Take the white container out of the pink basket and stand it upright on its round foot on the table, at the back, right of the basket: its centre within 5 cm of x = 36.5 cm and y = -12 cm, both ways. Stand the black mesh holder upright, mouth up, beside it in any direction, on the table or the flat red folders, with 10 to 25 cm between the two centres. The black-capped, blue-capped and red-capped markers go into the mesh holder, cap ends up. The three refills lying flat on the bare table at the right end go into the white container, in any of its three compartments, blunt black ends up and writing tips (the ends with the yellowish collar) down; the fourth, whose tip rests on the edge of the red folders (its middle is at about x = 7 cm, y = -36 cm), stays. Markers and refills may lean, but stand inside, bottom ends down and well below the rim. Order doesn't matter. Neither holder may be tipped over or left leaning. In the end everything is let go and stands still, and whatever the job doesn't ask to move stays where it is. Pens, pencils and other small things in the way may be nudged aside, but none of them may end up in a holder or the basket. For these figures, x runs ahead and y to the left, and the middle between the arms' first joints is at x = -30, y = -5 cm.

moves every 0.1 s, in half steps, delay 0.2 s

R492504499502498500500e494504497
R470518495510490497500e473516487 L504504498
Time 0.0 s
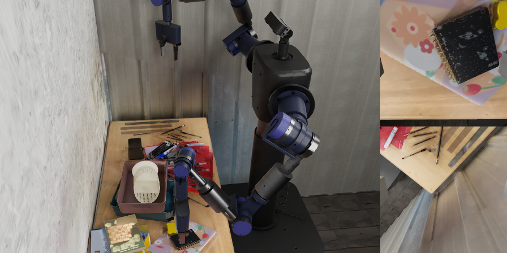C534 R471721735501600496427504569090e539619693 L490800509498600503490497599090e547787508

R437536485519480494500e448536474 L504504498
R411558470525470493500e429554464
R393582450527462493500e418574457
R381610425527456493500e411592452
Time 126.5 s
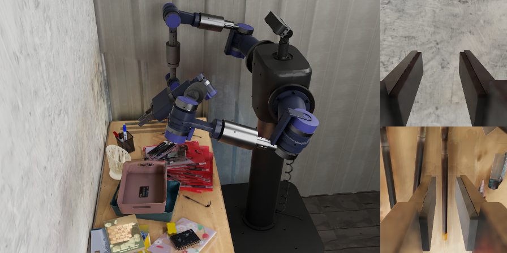C534 R481829714503600507540493591015e477662716 L444737604422562490513500401028e495671527

R498504500
R500504500
R500504500
R500506500
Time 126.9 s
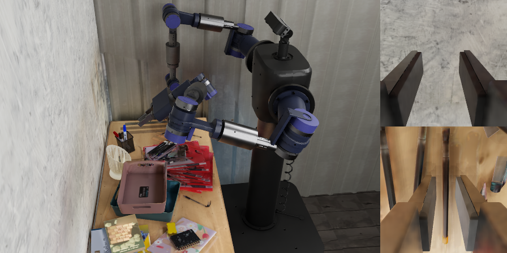C534 R480830714503600507540493592015e477663716 L444737604422562490513500401028e495671527

R500506500
hold
hold
R498502498
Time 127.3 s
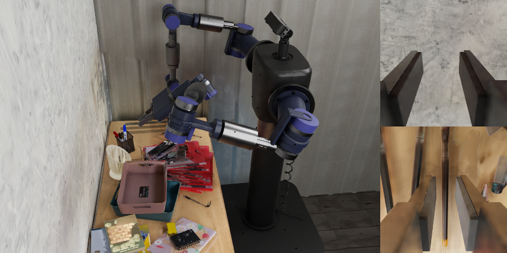C534 R481831714503600507540492592015e477664716 L444737604422562490513500401028e495671527

R498504500
hold
R500502500
R500502498
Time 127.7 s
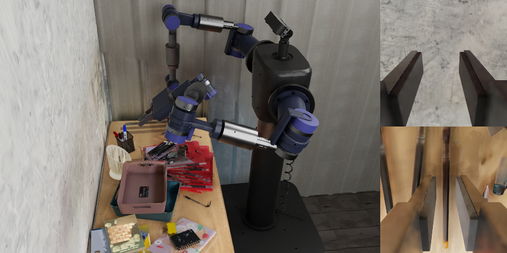C534 R481831714503600507540492592015e476664716 L444737604422562490513500401028e495671527

R500504498
R500500500
R500500500
R500498502
hold
R500500500500500500487
R500500500500500500487
R500500500500500500495
R502500500500500500495
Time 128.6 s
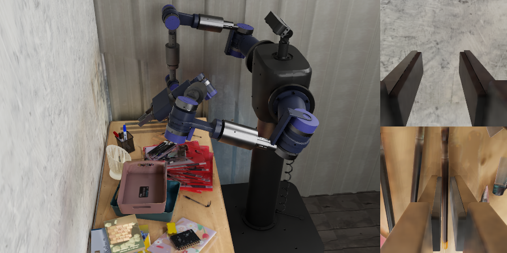C534 R480831714503600507540493591006e477663716 L444737604422562490513500401028e495671527

R500500500500500500495
R500460500
R500420500
R470410477497498514495
R442414458493494527495
R435416451492492533495
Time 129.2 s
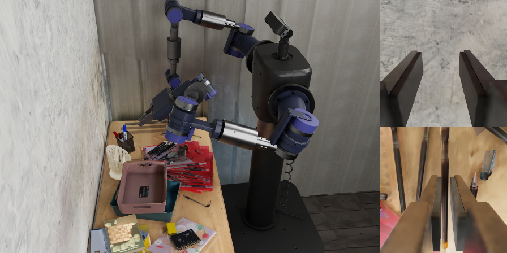C534 R480821713501600506540494592006e481654717 L444737604422562490513500401028e495671527

R437416451490490533495
R441418453491490531495
R441418453491492531495
R441420453493492531495
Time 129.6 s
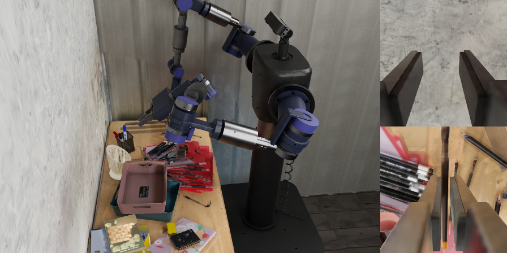C534 R467804703478598500533508594006e492639713 L444737604422562490513500401028e495671527

R443422454493492531495
R445422454491492531495
R444424456491492531495
R469456475496496520495e533486475
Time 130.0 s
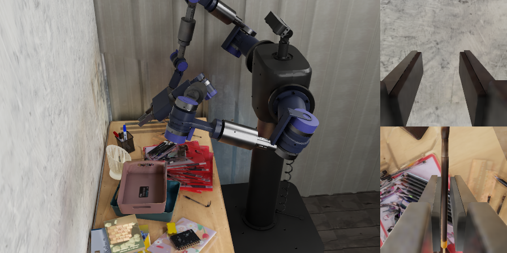C534 R454787693457590492524520595006e503630710 L444737604422562490513500401028e495671527

R493488493e516496480
hold
hold
hold
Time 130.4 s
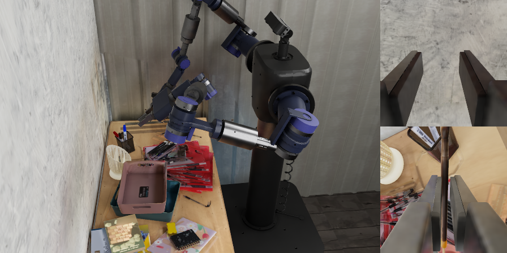C534 R448779688447584488519526595006e508627707 L444737604422562490513500401028e495671527

hold
R494502495500496500495e493502507
R476504475499488506495e479514504
R453510449497478514495e464532498
R436514425496470522495e448550494
R425518408495462528495e436566495
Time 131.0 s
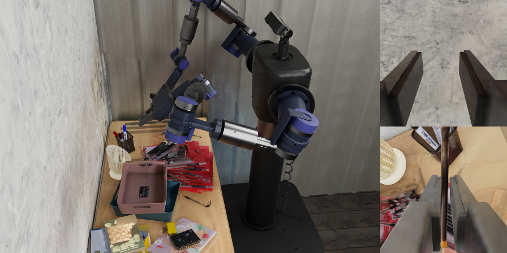C534 R445780685445582485513527596006e505629707 L444737604422562490513500401028e495671527

R421518393492458533495e430580497
R422516385492458539495e426594496
R428514384489458543495e428606500
R437512391489460547495e431616503
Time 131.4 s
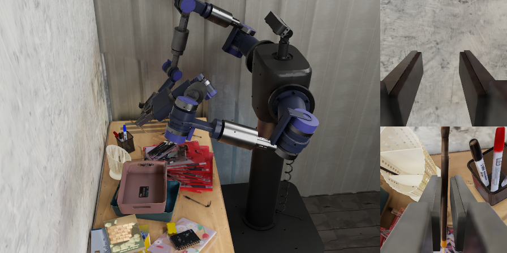C534 R428782664435567464478529593006e492643706 L444737604422562490513500401028e495671527

R450508404489464551495e437624505
R464504422489470551495e447626510
R476502443489476551495e456624513
R486500460489482549495e466620516
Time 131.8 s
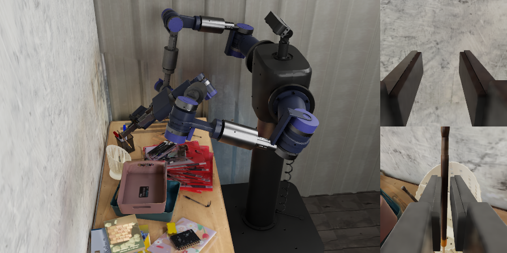C534 R415783641430538440443521580006e479667707 L444737604422562490513500401028e495671527

R496500477489486545495e476610518
R503500492490490539495e484596516
R508502501493494531495e490578515
R508504505495496524495e495558512
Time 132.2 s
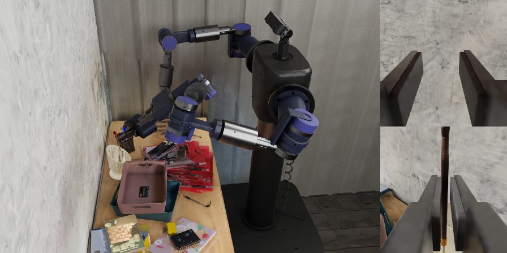C534 R413781633431507428428503570006e472690710 L444737604422562490513500401028e495671527

R506502505497498514495e497534508
R502502504e500512504
hold
hold
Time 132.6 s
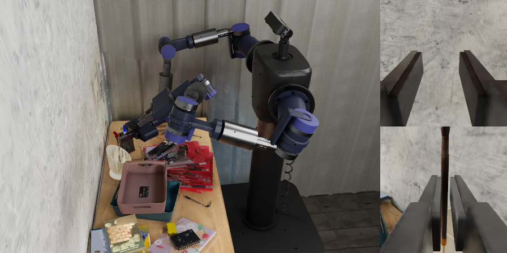C534 R414781634432495426427495568006e471701712 L444737604422562490513500401028e495671527

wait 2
R500512500
R500524500
R500528500
R502528498
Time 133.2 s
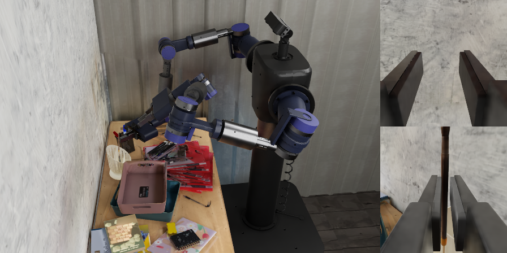C534 R414783634432494427427494568006e471702712 L444737604422562490513500401028e495671527

R502530500
R500528500
R500528500
R500528500
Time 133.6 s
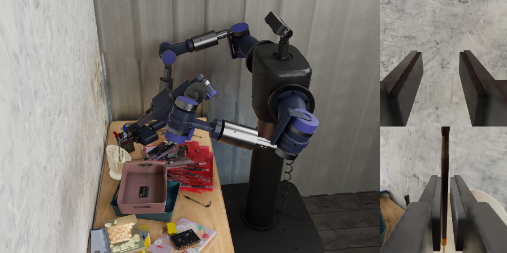C534 R414789634432494427427494568006e471708712 L444737604422562490513500401028e495671527

R502528500
R502530500
R500530500
R500528500
